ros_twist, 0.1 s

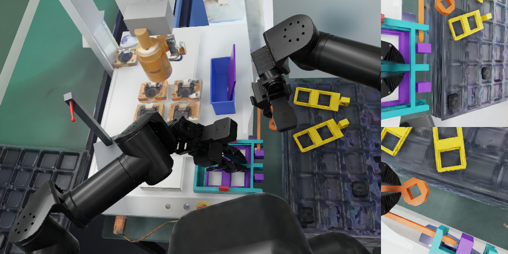R 502 -213 43, 9 -11 -99, 5 99 -10, 8. L 385 -77 39, -20 -56 -80, -93 36 -2, 11. Camera -1 -9 967, 50 3 -86, -25 -95 -18

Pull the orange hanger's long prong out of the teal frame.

right_twist: {linear: {x: 0.067, y: -0.020, z: 0.002}, angular: {x: 0.00, y: 0.00, z: 0.00}}
right_gripper: {position: 0.000}
left_twist: {linear: {x: 0.000, y: 0.000, z: 0.000}, angular: {x: 0.00, y: 0.00, z: 0.00}}
left_gripper: {position: 0.000}
